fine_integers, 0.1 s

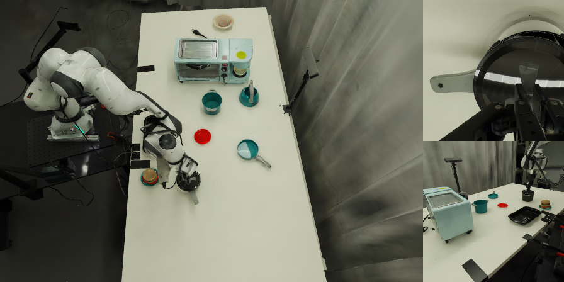R 487 -495 106, 12 -15 -98, 8 99 -14, 12. Camera 474 -960 1403, 12 43 -89, 96 -29 -1
48732,-49456,10599,1067,30073,-2143,1192

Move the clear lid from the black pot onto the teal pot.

48667,-49311,11364,1075,30068,-2152,0
